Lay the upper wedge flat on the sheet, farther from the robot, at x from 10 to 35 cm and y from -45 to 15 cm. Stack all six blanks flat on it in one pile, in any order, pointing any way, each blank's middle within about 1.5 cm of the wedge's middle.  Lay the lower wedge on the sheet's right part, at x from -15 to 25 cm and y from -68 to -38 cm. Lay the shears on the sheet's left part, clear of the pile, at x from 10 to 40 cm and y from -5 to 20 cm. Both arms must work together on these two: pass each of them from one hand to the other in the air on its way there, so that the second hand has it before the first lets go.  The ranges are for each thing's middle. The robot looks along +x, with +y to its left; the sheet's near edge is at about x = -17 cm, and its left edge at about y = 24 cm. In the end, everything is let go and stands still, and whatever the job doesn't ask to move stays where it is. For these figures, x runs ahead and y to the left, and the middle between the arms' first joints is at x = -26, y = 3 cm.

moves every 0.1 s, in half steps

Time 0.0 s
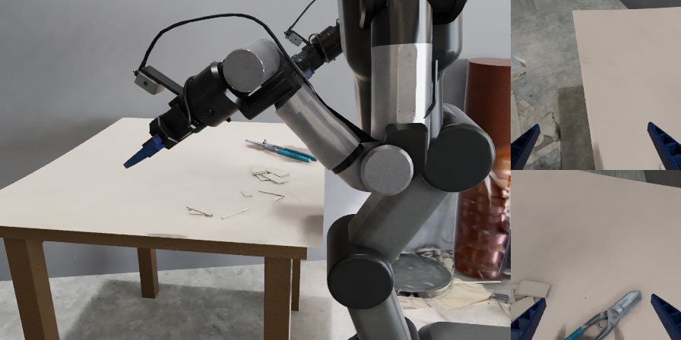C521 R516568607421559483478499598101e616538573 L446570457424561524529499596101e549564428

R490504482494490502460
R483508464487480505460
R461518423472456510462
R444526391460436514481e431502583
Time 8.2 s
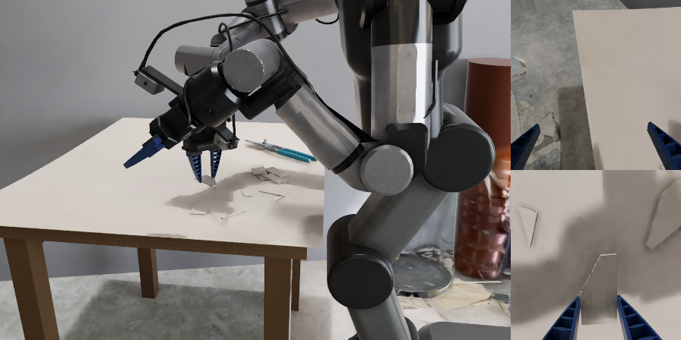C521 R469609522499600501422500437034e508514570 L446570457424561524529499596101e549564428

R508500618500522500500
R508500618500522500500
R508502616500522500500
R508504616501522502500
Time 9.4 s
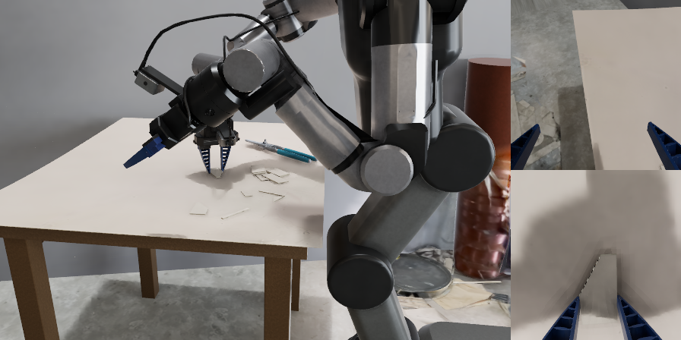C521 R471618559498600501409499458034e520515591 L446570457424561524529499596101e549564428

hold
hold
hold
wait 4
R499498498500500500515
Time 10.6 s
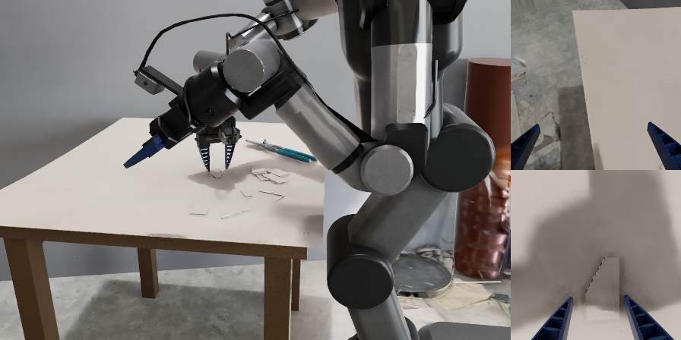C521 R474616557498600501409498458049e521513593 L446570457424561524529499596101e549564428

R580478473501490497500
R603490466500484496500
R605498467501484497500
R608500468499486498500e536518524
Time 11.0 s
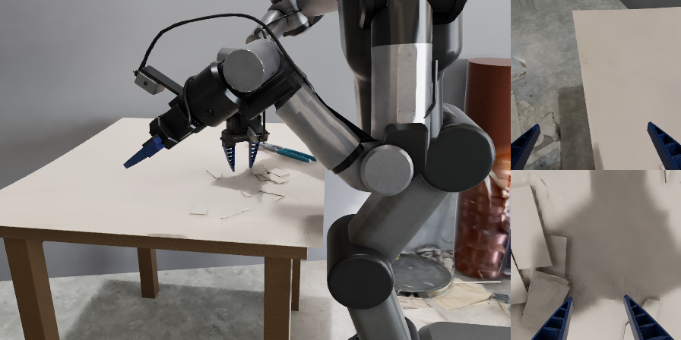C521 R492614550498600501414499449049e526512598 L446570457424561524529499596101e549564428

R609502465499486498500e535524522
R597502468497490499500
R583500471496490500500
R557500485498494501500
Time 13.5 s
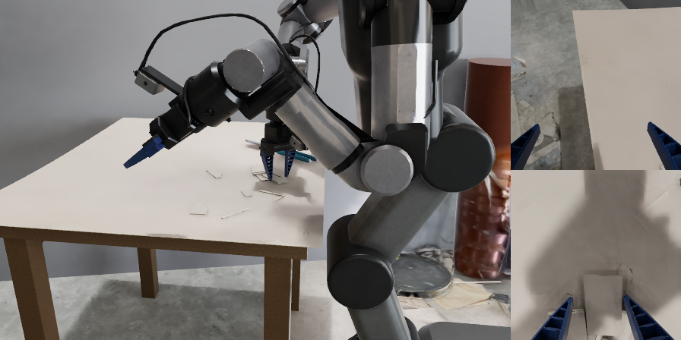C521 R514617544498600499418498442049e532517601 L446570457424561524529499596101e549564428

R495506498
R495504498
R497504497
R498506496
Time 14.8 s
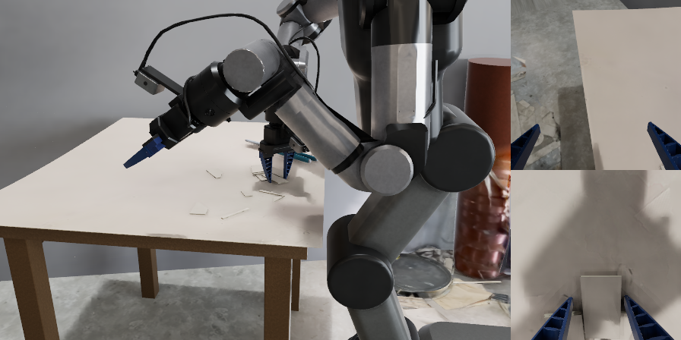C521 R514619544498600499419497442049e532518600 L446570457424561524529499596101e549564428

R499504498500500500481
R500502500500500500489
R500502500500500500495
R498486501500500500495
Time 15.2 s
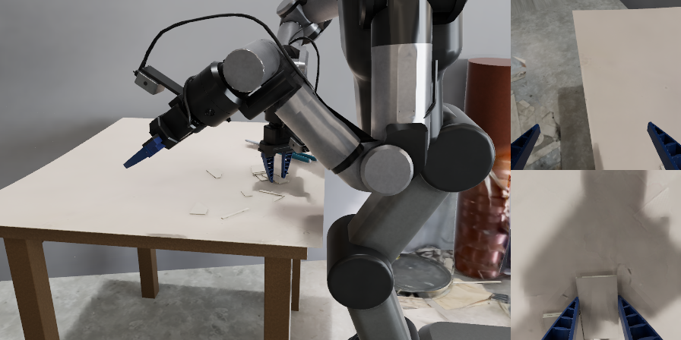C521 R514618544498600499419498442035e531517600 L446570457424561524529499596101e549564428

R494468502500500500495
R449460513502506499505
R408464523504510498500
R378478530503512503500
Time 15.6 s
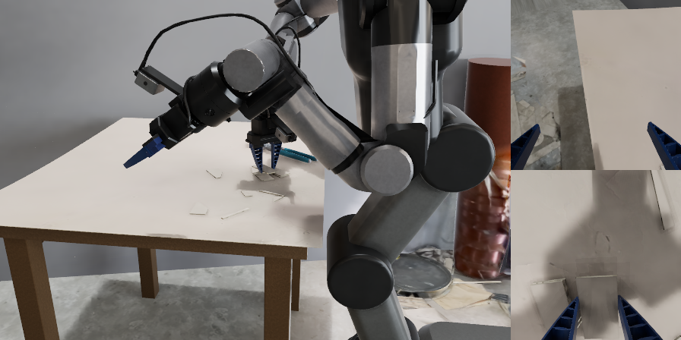C521 R504613547501600500416501446035e529513600 L446570457424561524529499596101e549564428

R377490528502514504500
R379496527499514503500
R379496527500514504500e476512473
R399508523500512504500e480524474
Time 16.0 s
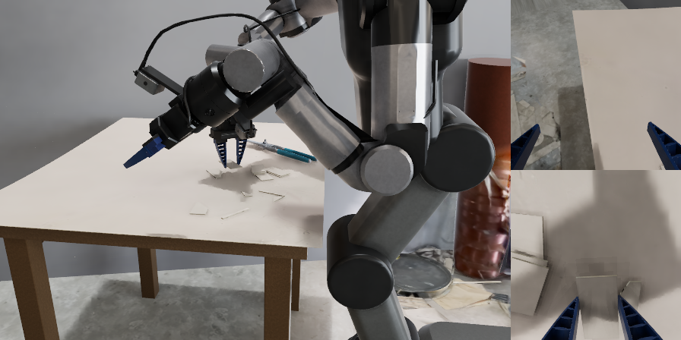C521 R480612554499600501412499453035e523513595 L446570457424561524529499596101e549564428

R424524515497510503500
R460530508499506503500
R483528501
R497518497
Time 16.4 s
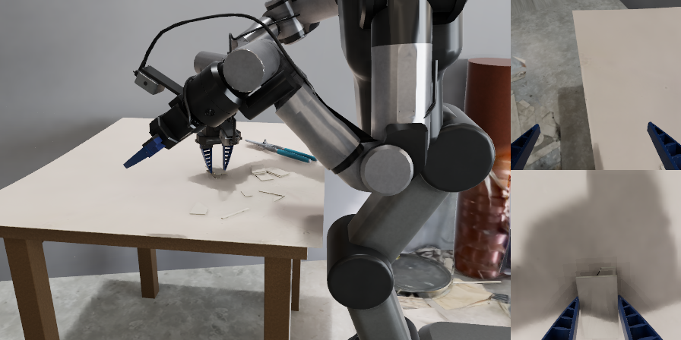C521 R473617555498600500410498456035e521516592 L446570457424561524529499596101e549564428

R499506498
hold
hold
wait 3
R499500498498500501515
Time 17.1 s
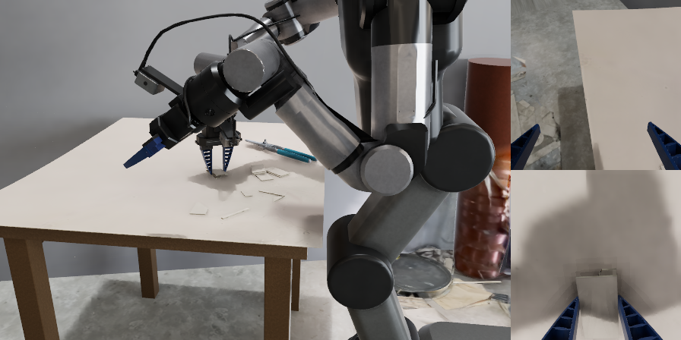C521 R473618555497600500410498456037e521517592 L446570457424561524529499596101e549564428

R499500498498500501515
R508490503500500500510
R514478507
R545480524501516497500
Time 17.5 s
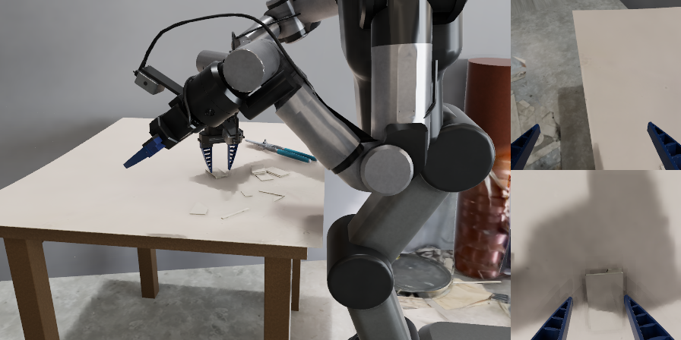C521 R476615556498600500409498458049e524515594 L446570457424561524529499596101e549564428

R570484538503530497500
R588496545502534495500
R592500544499534498500
R582502539498530501500
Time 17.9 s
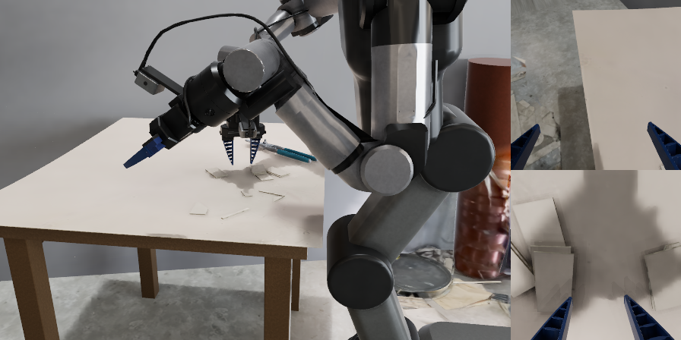C521 R491614564499600501402499481049e533512603 L446570457424561524529499596101e549564428

R573502534499524498500e561494537
R551502522499516498500e542500523
R534502514500512500500
R514500507500506500500
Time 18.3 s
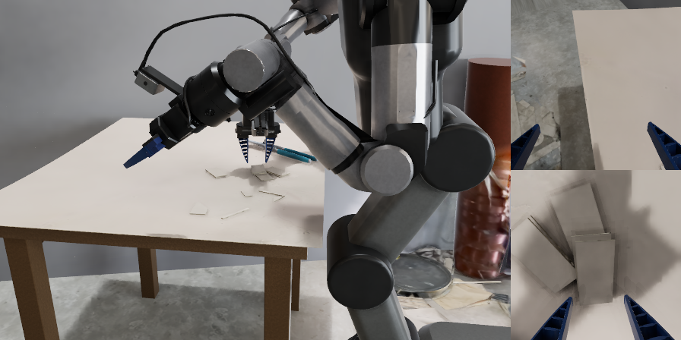C521 R500614568499600501400499492049e541511608 L446570457424561524529499596101e549564428

R505500502
hold
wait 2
R498504505
R499510507
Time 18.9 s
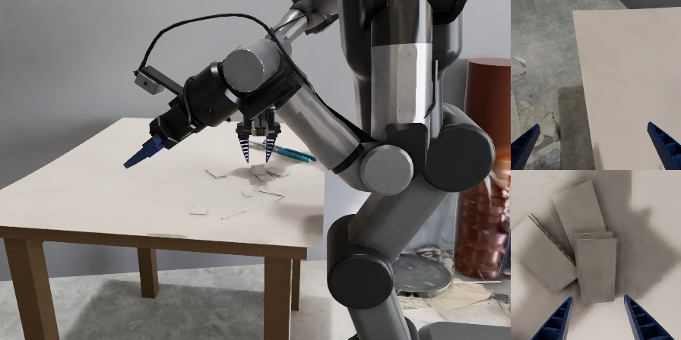C521 R500614568499600500400499492049e541511608 L446570457424561524529499596101e549564428

R500516504
R501520502
R502520499
R502518499
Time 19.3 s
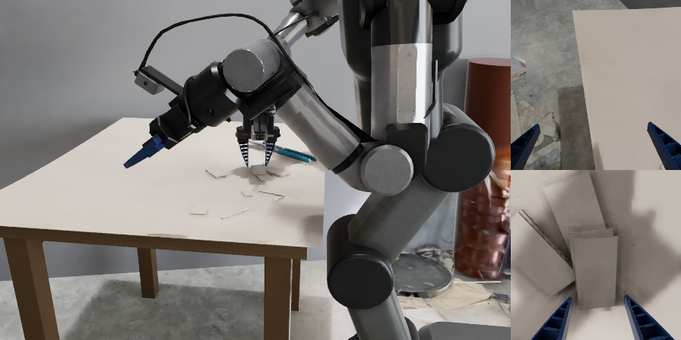C521 R500618569499600501400499493049e541512608 L446570457424561524529499596101e549564428

R502514499
R502510499
R502506499
R501504497
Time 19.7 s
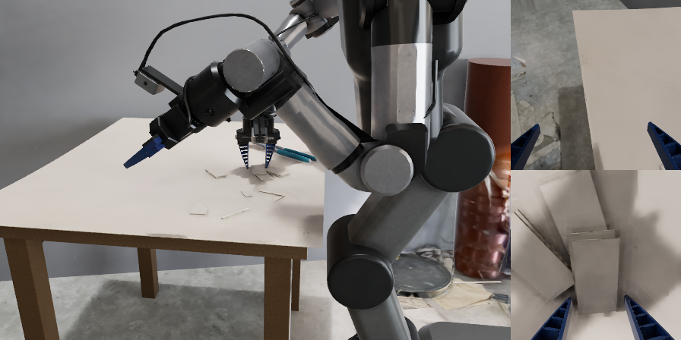C521 R500619569499600501400499493049e541513607 L446570457424561524529499596101e549564428

hold
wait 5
R501502497500498500480
R501502497500498500480
R501504497498498501488
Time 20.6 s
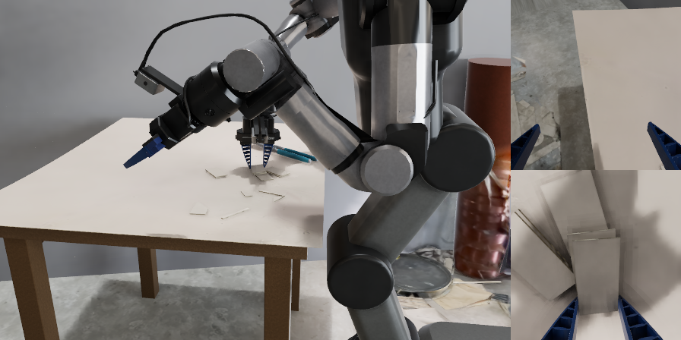C521 R500619569499600501400500492036e541513607 L446570457424561524529499596101e549564428

R501504497498498501495
R497486499500498500495
R493470499500498500495
R449460493500482500505
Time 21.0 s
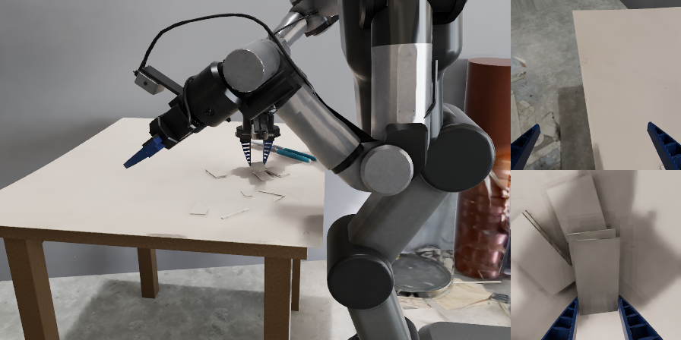C521 R499616569501600500401501489036e539512607 L446570457424561524529499596101e549564428

R408462489501468502500
R380476479502466504500
R378490478501464502500
R395504477499470503500
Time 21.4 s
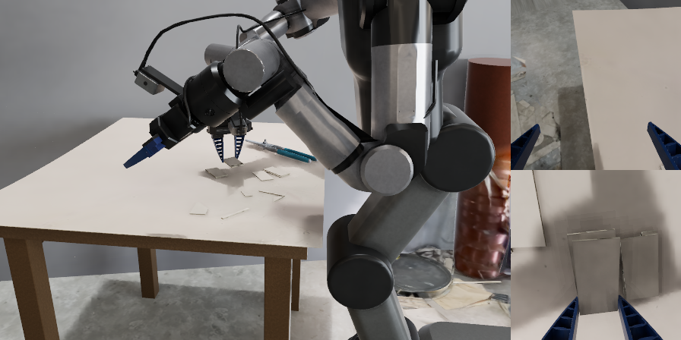C521 R478613566500600501407500464035e528514599 L446570457424561524529499596101e549564428

R411512483498476505500e458530452
R450522489499488503500e479530465
R480528493
R498520496
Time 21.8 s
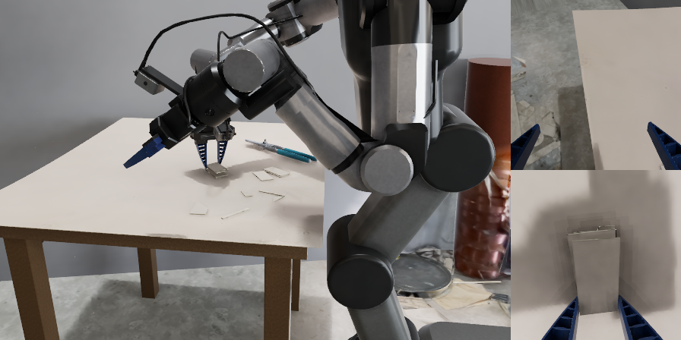C521 R469617564498600500410498457035e523518593 L446570457424561524529499596101e549564428

R499506498
hold
hold
R500500500500498500515
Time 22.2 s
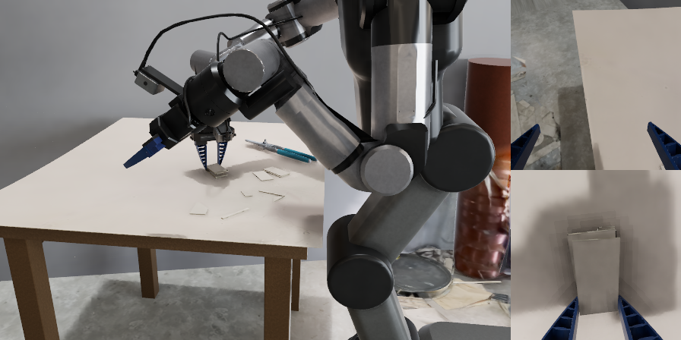C521 R468617564498600500410498457038e523518592 L446570457424561524529499596101e549564428

R500500500500498500515
R509486496500500500510
R518472492
R559476475502504499500
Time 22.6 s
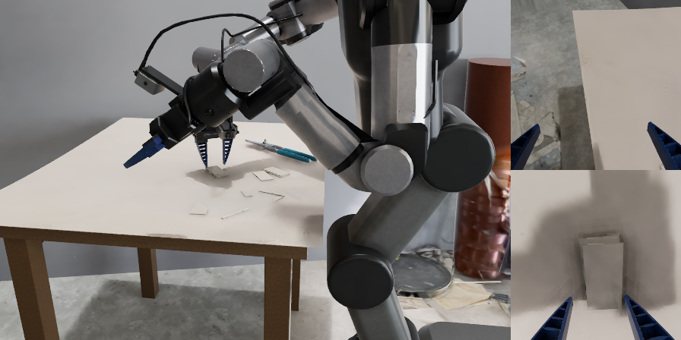C521 R472614562498600500409498458049e525517595 L446570457424561524529499596101e549564428

R597486457502508499500
R625500446498506496500
R624504450498506496500
R610504456499506498500
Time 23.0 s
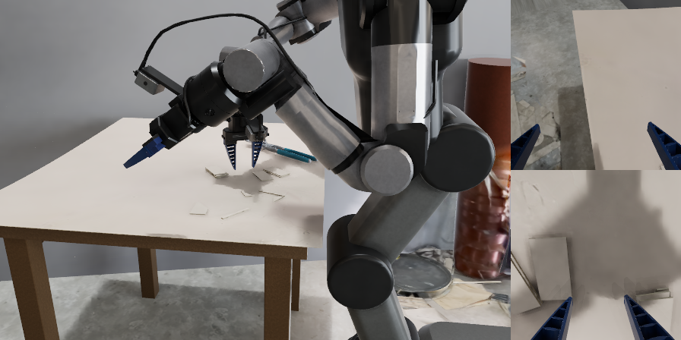C521 R491613553499600500407499464049e530517600 L446570457424561524529499596101e549564428

R595504462498504501500
R566502477
R546502485500502500500
R520500496
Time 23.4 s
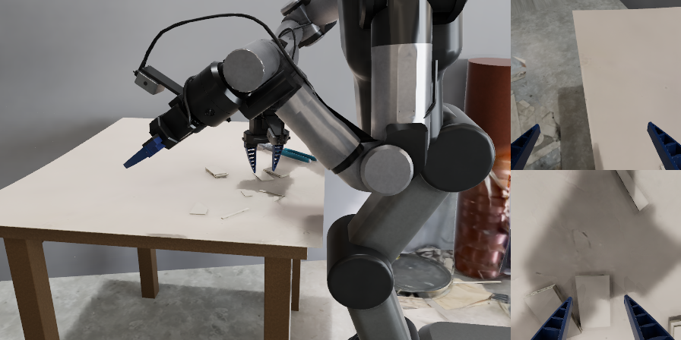C521 R505614547497600500406498467049e534519601 L446570457424561524529499596101e549564428

R510502498
hold
hold
R503512503
R503524503500498500500
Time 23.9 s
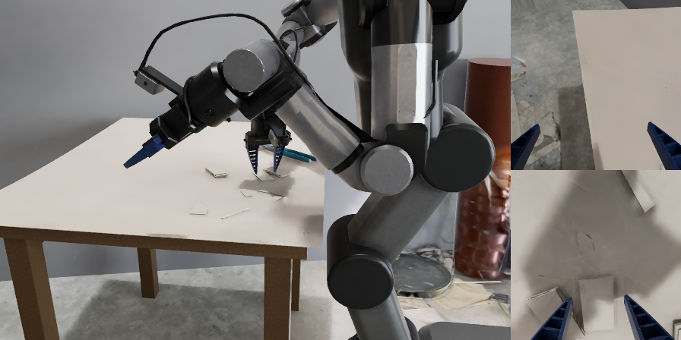C521 R506614547497600500406497467049e535519601 L446570457424561524529499596101e549564428

R504526500
R502522499
R502514499
R502510499
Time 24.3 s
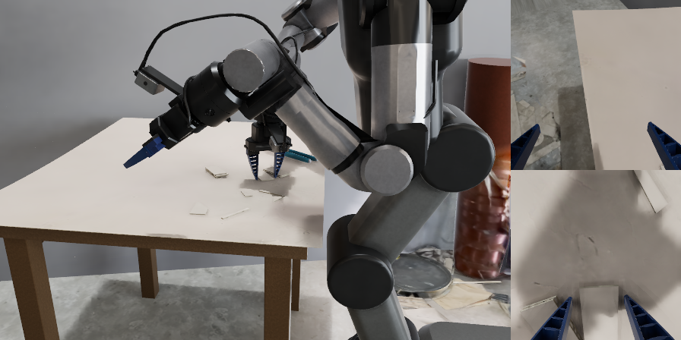C521 R506619547497600500406498466050e535521601 L446570457424561524529499596101e549564428

R502506499e493494499
Re493492499
hold
hold
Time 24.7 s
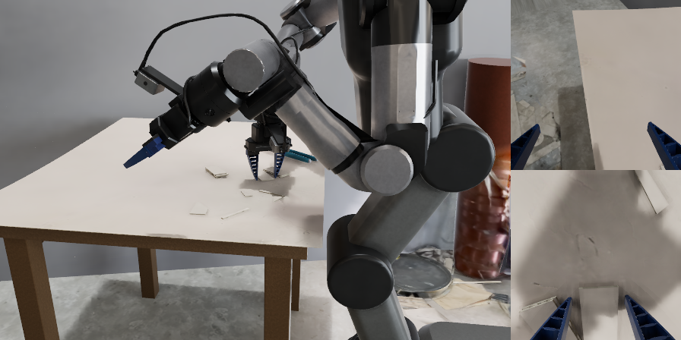C521 R506619547497600500406498466050e534521601 L446570457424561524529499596101e549564428

hold
hold
hold
hold
R502502499
R502500499
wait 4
R502502499499500498480
R502502499499500498480
R497502499500498500488
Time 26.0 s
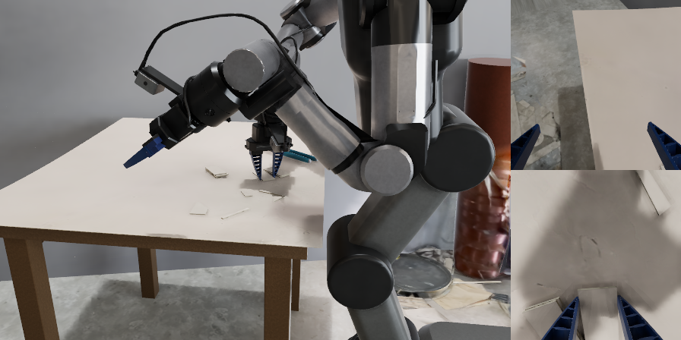C521 R507619547498600500406498466035e534520601 L446570457424561524529499596101e549564428

R498496501500498500495
R496478500500500500495
R492462501500500500495
R447456509501496502505
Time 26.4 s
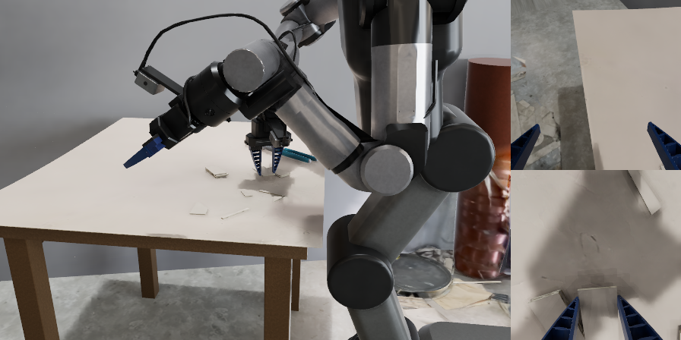C521 R505614547500600499406500465035e533518601 L446570457424561524529499596101e549564428

R409458516502490499500
R379472522503490503500
R373488518502492504500
R391504515500494504500
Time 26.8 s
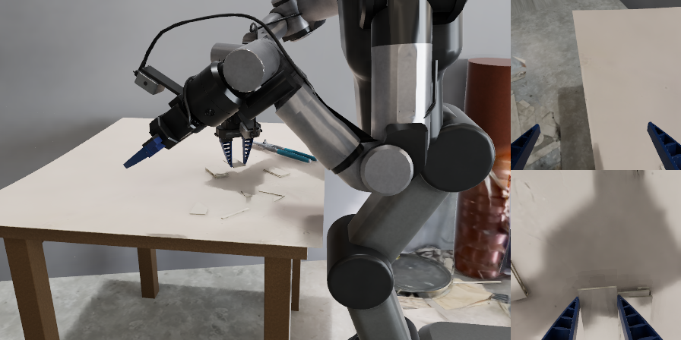C521 R484611551499600501409500458035e526515596 L446570457424561524529499596101e549564428

R407512511498496505500
R448520505
R474524500
R495516498
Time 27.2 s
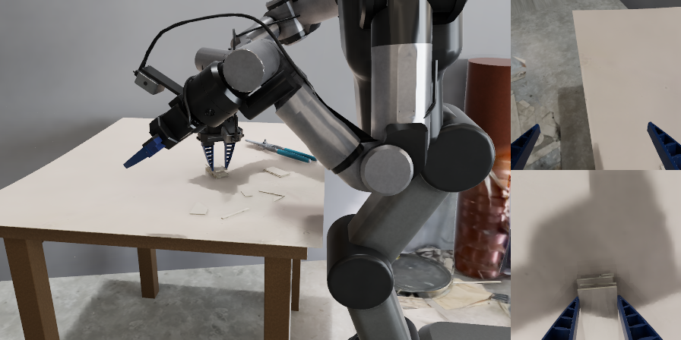C521 R474615553498600500410498457035e522517592 L446570457424561524529499596101e549564428

R500506500
R500500500
hold
R500500500501498502515
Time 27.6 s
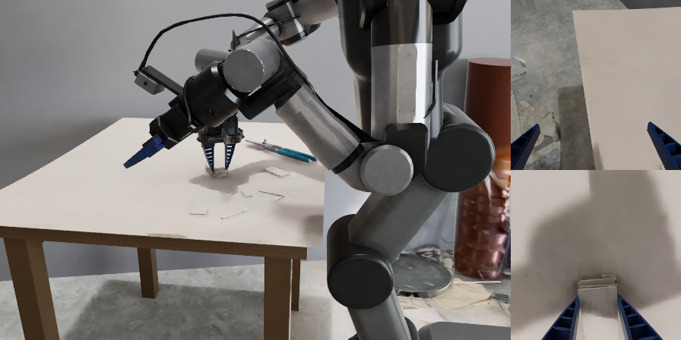C521 R474615553498600500410498457035e522517592 L446570457424561524529499596101e549564428

R500500500501498502515
R514490503500500500510
R526480506
R568484513501490497500
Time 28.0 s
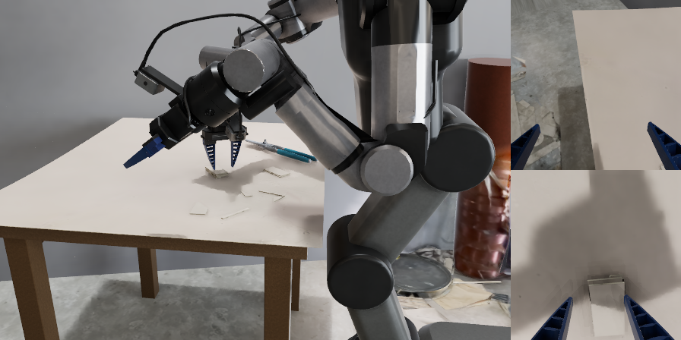C521 R477613553498600500410498457049e523516594 L446570457424561524529499596101e549564428

R605492519500480496500
R627502523500476496500
R627506523501476497500
R614508517500478500500
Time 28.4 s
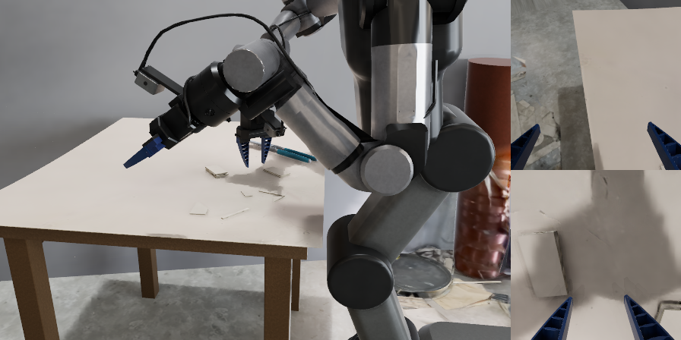C521 R499612557499600500418499443049e534512604 L446570457424561524529499596101e549564428

R598510515498482501500
R569508510498490501500
R547506508498494501500e537502517
R520502502e523504508
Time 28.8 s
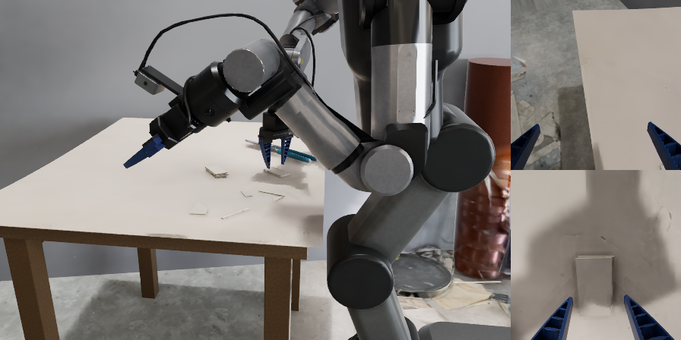C521 R513614559498600499424498435049e543510609 L446570457424561524529499596101e549564428

R509500501
hold
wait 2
R498512501500502500500
R498524501500504500500
